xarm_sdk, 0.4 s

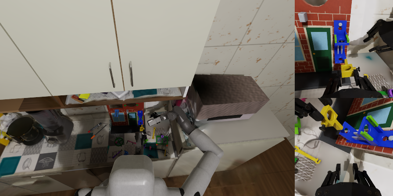R 567 -95 182, 33 55 -77, 69 41 59, 28. L 469 -13 164, 98 -7 -19, -5 -99 11, 28. Camera -78 -32 1231, 63 -2 -77, -1 -100 2
right.set_servo_cartesian([566.9, -94.6, 182.2, 142.3, -14.1, 131.2])
right.set_gripper_position(327)
left.set_servo_cartesian([469.5, -12.5, 163.7, 149.7, -76.9, 27.1])
left.set_gripper_position(328)

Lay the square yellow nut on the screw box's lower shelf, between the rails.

right.set_servo_cartesian([590.3, -117.1, 154.5, 146.8, -0.9, 148.6])
right.set_gripper_position(331)
left.set_servo_cartesian([482.1, -6.9, 146.0, -79.0, -89.6, -98.6])
left.set_gripper_position(0)
